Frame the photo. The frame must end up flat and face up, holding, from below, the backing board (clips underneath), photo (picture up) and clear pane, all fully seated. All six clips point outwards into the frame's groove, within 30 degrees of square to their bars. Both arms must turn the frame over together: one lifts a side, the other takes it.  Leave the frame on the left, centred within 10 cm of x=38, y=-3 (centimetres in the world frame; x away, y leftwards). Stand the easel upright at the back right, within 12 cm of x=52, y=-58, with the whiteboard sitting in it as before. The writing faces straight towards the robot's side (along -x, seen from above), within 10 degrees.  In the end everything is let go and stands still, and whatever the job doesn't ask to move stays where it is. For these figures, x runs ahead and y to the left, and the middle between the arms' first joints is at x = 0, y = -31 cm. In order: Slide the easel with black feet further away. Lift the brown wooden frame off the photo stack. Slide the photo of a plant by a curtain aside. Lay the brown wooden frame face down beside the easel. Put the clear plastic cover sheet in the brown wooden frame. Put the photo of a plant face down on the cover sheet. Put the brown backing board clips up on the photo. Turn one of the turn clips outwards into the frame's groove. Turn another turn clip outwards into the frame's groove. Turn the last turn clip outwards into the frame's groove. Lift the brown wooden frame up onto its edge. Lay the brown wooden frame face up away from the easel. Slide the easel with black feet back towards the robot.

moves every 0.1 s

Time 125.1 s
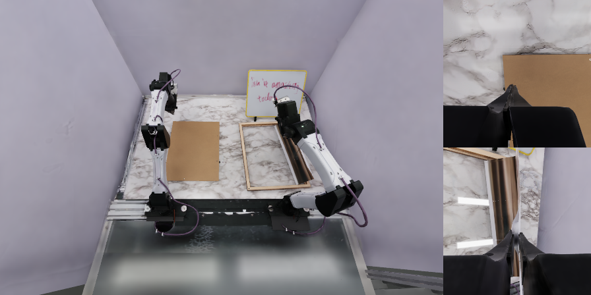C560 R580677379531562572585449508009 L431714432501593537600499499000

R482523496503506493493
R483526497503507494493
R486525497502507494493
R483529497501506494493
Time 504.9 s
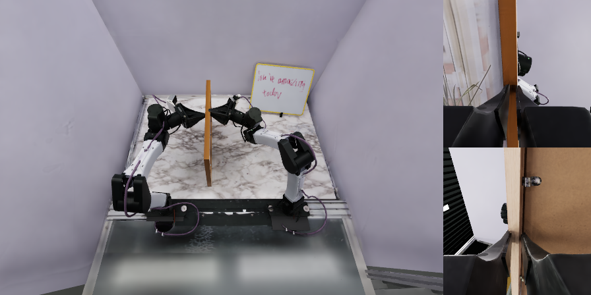C560 R487658388409471529469595499015 L481656382584502555503400499010

L502504498498502500500
L502504498498502500500
L502504498498502500500
L502504498498502500500
L498504498
L495504497498502500500
L495503497
L495504497498502500513
L495505497498502500513
L495505498498502500525
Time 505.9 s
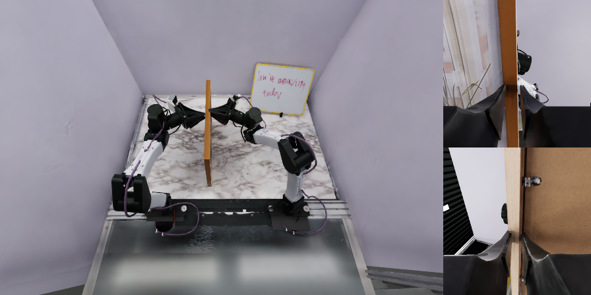C560 R487658388409471529469595499015 L481656382584501553503400498024

L495506499498501500516
L494505500498500500511
L494506502497499501500
L496506502497499501500
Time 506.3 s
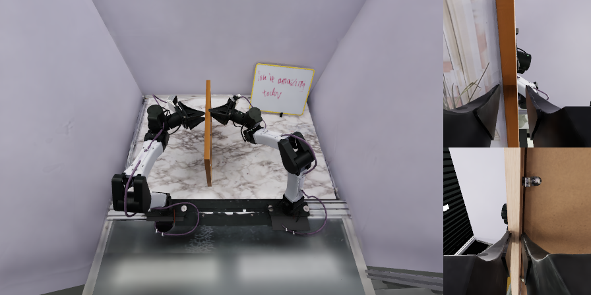C560 R487658388409471529469595499015 L481656381585500553502400497036

L498506502497499501500
L501506502497500501500
L503506502497500501500
L503506502497500501500
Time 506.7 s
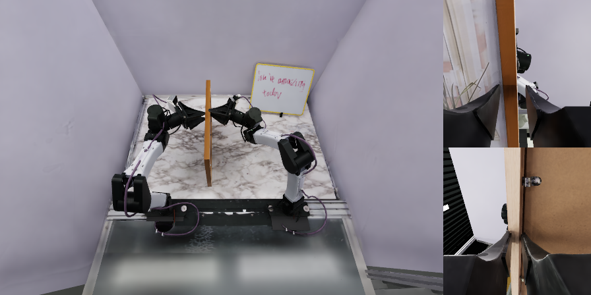C560 R486658388409471529469595499015 L481656381585500553502400497036

L503506502497500501500
L502506502497500501500
L502507502496500501500
L502507502496500501500
L502507502496500501500
L502507502496500501500
L502507502496499501500
L502506502496499501500
L502507502496500501500
L502507502496500501500
L502507502496499501500
L502507502496499501500
L502507502496499501500
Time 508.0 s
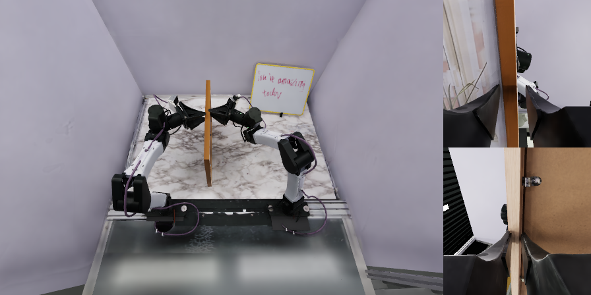C560 R486658388409471529469595499015 L482656381586501552502400498036

L500506503497499501500
L497505505498498501500
L497504504
L497503504
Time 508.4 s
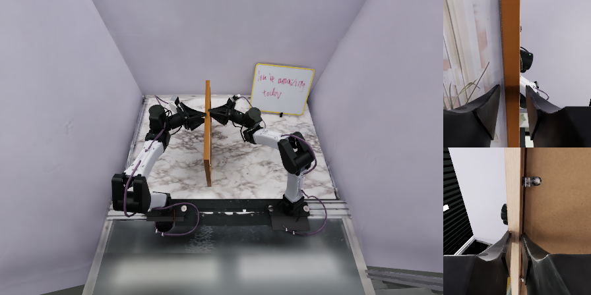C560 R486658388409471529469595499015 L483657380586502551503400500037

L498502504
L498501504
L498500504
L498500504
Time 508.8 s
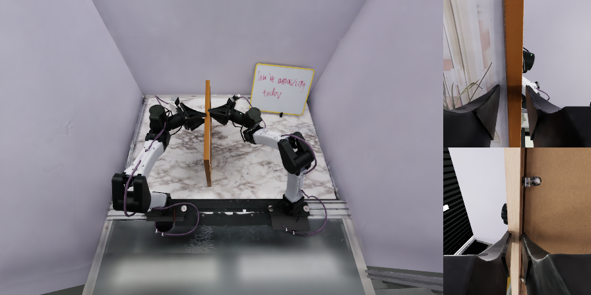C560 R486658388409471529469595499015 L483658381586503552503400501037

L498499503
L498498503
L498498502
L498497502
L498497501
L498497501
L498497501
L498497501
L499497501
L499497501
L499497501
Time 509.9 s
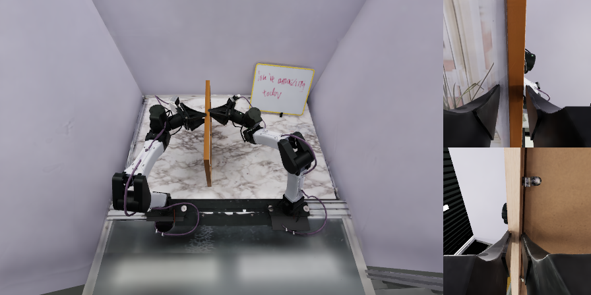C560 R486658388409471529469595499015 L483658381586503552503400501037

L499497501501500499463
L500497500501500499463
L501498499501500500476
L500501499500500500480
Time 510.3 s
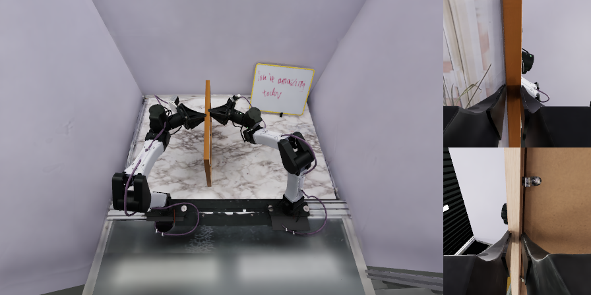C560 R486658388409471529469595499015 L482657381585502552503400500020

L500501500500500500480
L499501500500500500480
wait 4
R501499500500499500507
hold
R501498499500499500514
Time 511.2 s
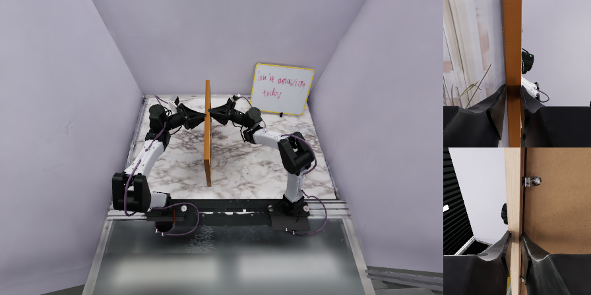C560 R486658388409471529469595499016 L482657381585502552503400500020

R501496498501499500508
R506497497501499500508
R510502497
R517504497502499499500
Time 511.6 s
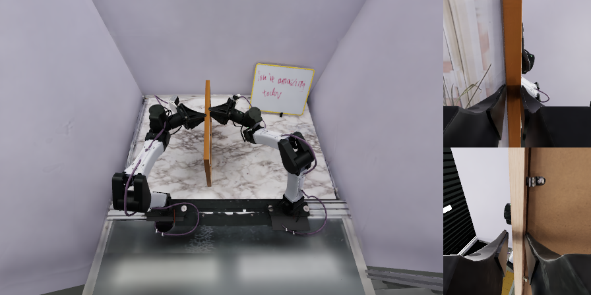C560 R486657388409470528468595497025 L482657381585502552503400500020

R522505496502498499500
R523505495502498499500
R525506496503499498505
R526507499503500498505 L498501501
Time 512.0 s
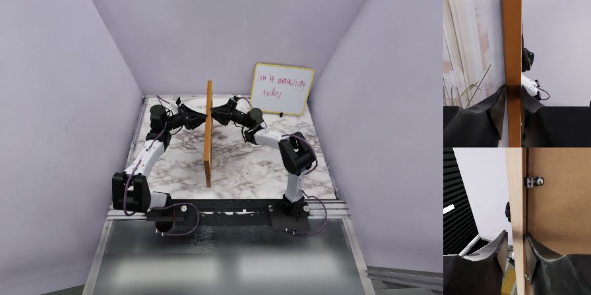C560 R488657387409469527467594496028 L484657380587502550503400499020

R526509501503501497500 L497501503
R527511503502501497500 L496501504499497500490
R526511505502503497500 L495501505499497500490
R519511501502502497500 L496501504499497500490
